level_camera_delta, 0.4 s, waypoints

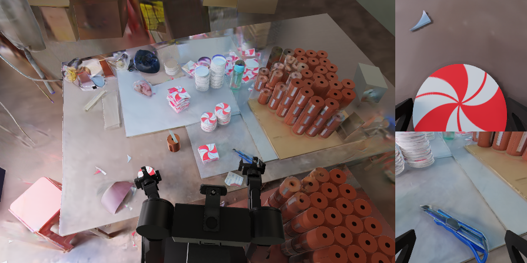R 328 1283 598, 8 37 92, 100 0 -8, 99. L -285 1372 542, -33 60 73, 91 0 41, 99. Camera 1384, 1 85 53, 100 -2 0

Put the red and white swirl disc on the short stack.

L498501499500500500481
